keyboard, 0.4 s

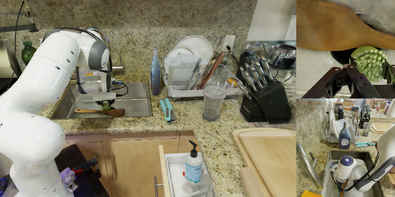R -280 750 1055, -3 99 17, -99 0 -15, 41. Camera 612, 0 54 84, 100 0 0

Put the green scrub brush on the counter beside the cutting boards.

> r22 s1 x41
